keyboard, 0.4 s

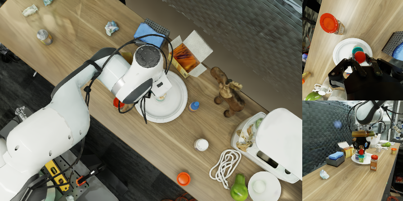R -1 1123 244, 0 100 -1, 15 1 99, 39. Camera 1212, 0 99 16, 100 0 0

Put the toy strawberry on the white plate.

> x39
